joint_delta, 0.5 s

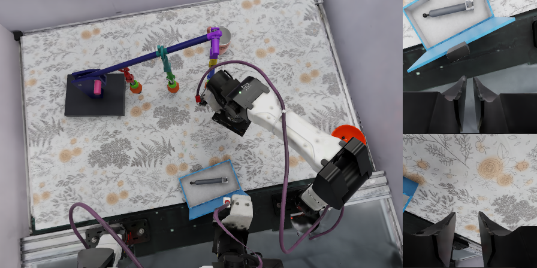R joints 34 105 84 -68 -1 -15, 263 -139 97, 2 2 -100, 75 -66 0, 31. L joints -101 102 97 -82 -32 -84, -4 -33 175, 52 -14 -84, -27 -96 0, 10. Camera 116 9 883, 18 -3 -98, -18 -98 0

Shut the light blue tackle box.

R500500500500500500501 L610439393641523669499
